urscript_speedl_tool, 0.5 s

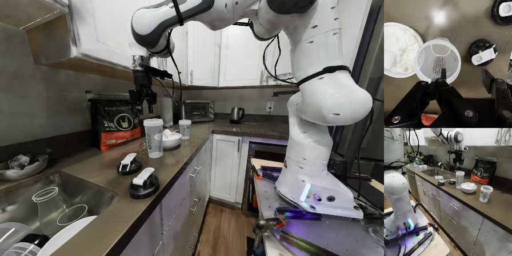R -206 56 537, 1 100 0, -37 0 -93, 58. Camera 284, 0 23 97, 100 -1 0

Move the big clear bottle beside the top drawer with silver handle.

speedl(in_tool([-0.001, -0.002, 0.062, 0.00, 0.00, 0.00]), a=5)
rq_move(88)
